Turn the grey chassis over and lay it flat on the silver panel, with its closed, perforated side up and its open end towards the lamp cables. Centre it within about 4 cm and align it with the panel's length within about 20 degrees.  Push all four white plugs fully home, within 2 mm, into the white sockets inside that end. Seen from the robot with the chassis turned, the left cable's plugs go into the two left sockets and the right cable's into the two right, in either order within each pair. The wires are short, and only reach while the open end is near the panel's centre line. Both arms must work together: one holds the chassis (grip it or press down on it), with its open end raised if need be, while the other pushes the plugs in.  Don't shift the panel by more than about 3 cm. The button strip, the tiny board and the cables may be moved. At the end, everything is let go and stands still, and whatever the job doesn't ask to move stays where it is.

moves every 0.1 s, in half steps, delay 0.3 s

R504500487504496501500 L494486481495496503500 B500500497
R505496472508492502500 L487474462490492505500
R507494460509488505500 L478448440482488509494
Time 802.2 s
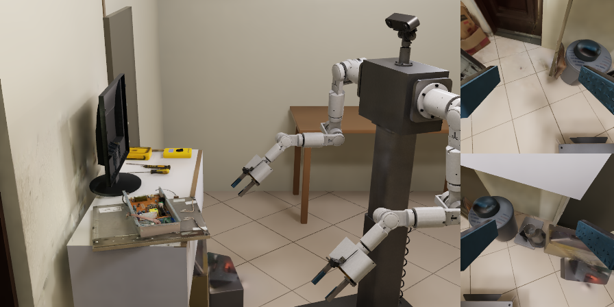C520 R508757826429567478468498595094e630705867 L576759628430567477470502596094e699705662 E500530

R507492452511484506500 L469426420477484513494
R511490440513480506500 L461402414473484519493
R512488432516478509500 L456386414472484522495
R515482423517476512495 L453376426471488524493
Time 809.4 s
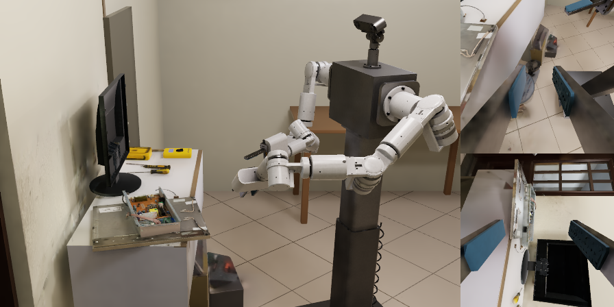C520 R516682709423511437492401493076e593699822 L515689667476568570595500532031e602642607 E500530

B519501500
B519501500
B519502500
B519502500
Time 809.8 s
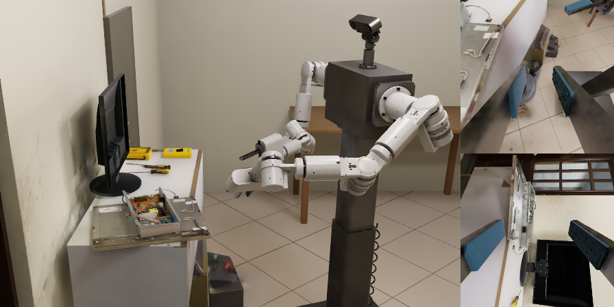C520 R511682707423511437492401493076e588699820 L510689665476568570595500532031e597642606 E500530

B519502500
B518501500
B518501501
B518501501
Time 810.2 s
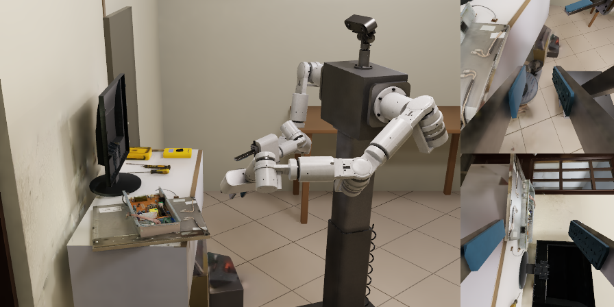C520 R507682706423511437492401493076e584699818 L506689664476568570595500532031e593642604 E500530

B519501500
B519501500
B519502500
B519502500
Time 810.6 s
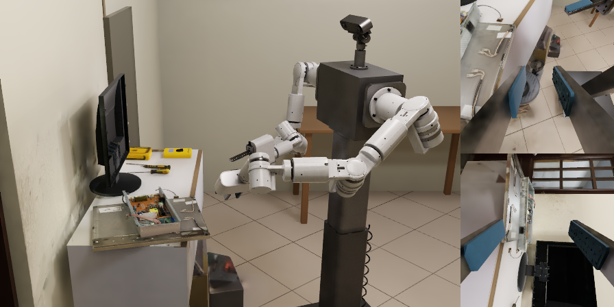C520 R502682704423511437492401493076e579699817 L501689662476568570595500532031e588642602 E500530

B519502500
B519501501
B519501501
B519501500
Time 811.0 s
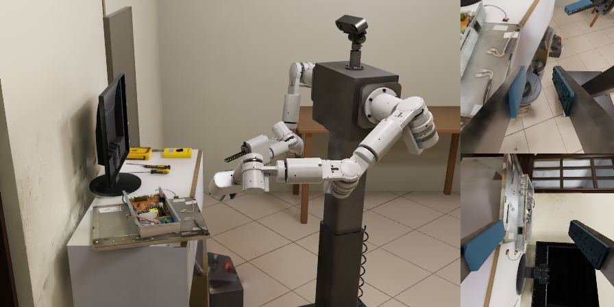C520 R498682702423511437492401493076e574699815 L497689660476568570595500532031e583642601 E500530

B519501500
B518501500
B518501500
B518502500
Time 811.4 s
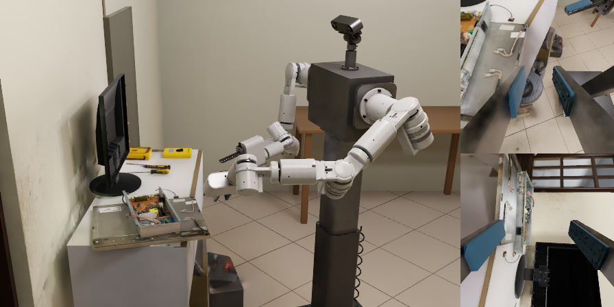C520 R493682700423511437492401493076e570699813 L492689659476568570595500532031e579642599 E500530

B519502500
B519502500
B519501500
B519501500
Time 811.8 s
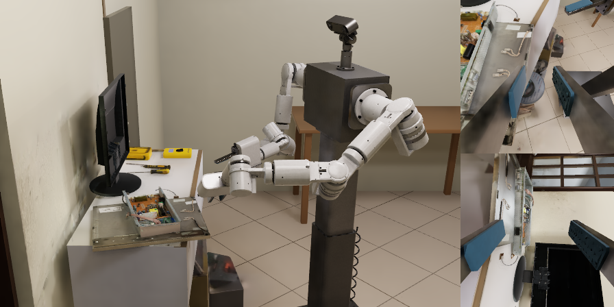C520 R489682699423511437492401493076e565699812 L488689657476568570595500532031e574642598 E500530

B519501501
B519501501
B519501500
B518502500
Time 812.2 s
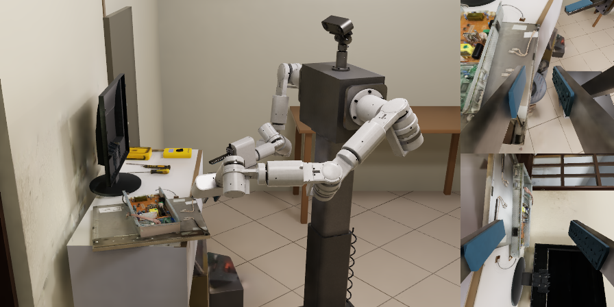C520 R484682697423511437492401493076e561699810 L483689655476568570595500532031e570642596 E500530

B518502500
B518502500
B519501501
B519501500
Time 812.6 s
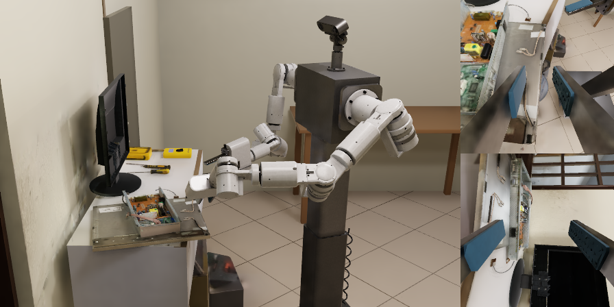C520 R480682696423511437492401493076e556699808 L479689654476568570595500533031e565642594 E500530

B519501500
B519501500
B519501500
B519502500
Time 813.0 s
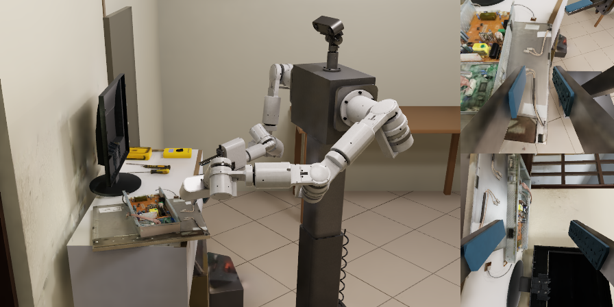C520 R475682694423511437492401493076e551699807 L474689652476568570595500533031e561642593 E500530

B519502500
B519502501
B518501501
B518501500
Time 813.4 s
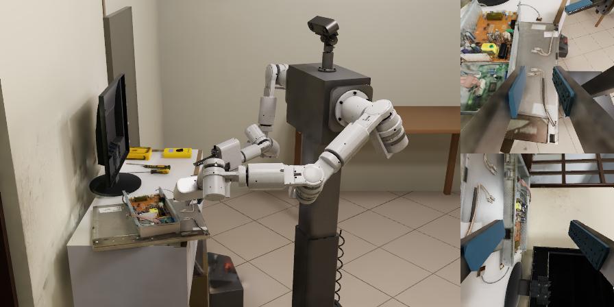C520 R471682692423511437492401493076e547699805 L470689650476568570595500533031e556642591 E500530

B518501500
B519501500
B519501500
B519502500
